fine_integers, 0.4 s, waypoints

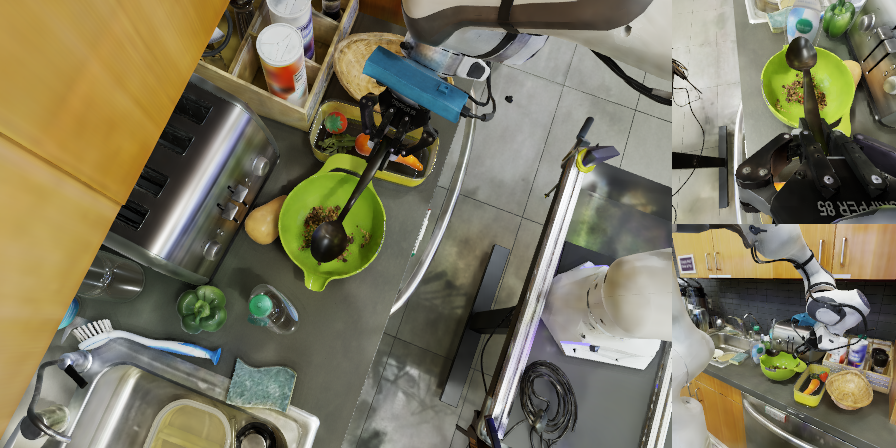R 446 -73 163, 12 65 -75, 98 -21 -2, 18. Camera 416 204 871, 8 -21 -97, -93 -36 0
44604,-7285,16285,-20001,-16130,-7476,1825

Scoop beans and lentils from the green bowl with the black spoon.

44792,-7045,17874,-21459,-17239,-5520,0
